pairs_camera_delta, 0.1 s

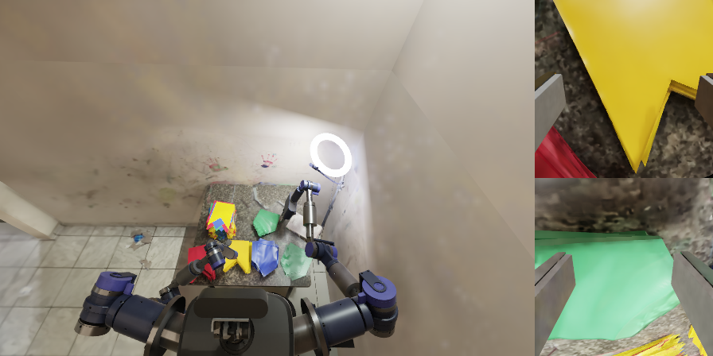R 97 258 1399, -34 71 62, -15 61 -78, 50. L -218 416 1234, 10 38 92, 89 38 -25, 68. Camera 1356, 2 -63 -78

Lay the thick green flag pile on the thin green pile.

R: position x=+0 y=-1 z=+2 rotation rx=+0.1 ry=+0.0 rz=+1.4 grip=-1 | L: position x=+0 y=+0 z=+0 rotation rx=+0.0 ry=+0.0 rz=-0.1 grip=-1
